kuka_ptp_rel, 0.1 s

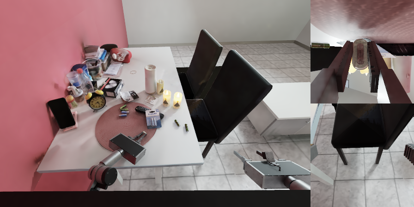R joints 64 -69 -69 -139 29 65 3, 394 -387 123, 78 3 -62, 2 -100 -2, 92. L joints -68 -115 118 -106 4 33 -149, 549 69 25, 77 -49 -41, 54 84 0, 15. Torso joints 653. Base. Camera 143 -2 674, 71 0 -71, 0 -100 -1

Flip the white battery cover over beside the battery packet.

L: PTP_REL {A1 0.00, A2 -0.52, A3 -0.35, A4 0.06, A5 -0.56, A6 0.00, A7 1.00}
L: GRIP(10.6)
